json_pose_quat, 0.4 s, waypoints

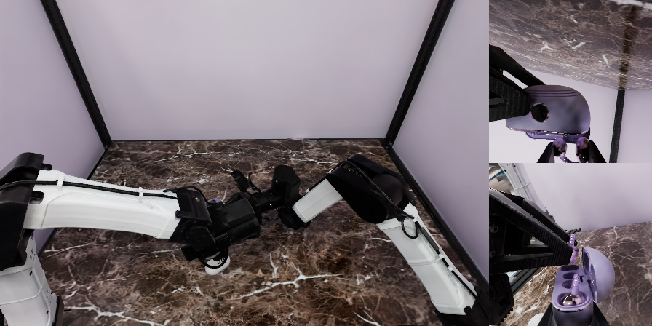R 275 75 96, -41 91 4, 86 41 -29, 27. L 257 116 136, 84 18 -52, -32 93 -19, 28. Camera -179 13 651, 77 0 -64, 0 -100 -1
{"right": {"position": [0.275, 0.075, 0.096], "rotation": [0.659, -0.457, -0.519, -0.296], "gripper": 0.027}, "left": {"position": [0.257, 0.116, 0.136], "rotation": [0.492, -0.190, 0.850, -0.003], "gripper": 0.028}}

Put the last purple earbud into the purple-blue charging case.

{"right": {"rotation": [0.659, -0.458, -0.519, -0.296], "gripper": 0.000}, "left": {"position": [0.258, 0.113, 0.124], "rotation": [0.490, -0.189, 0.851, 0.007], "gripper": 0.024}}
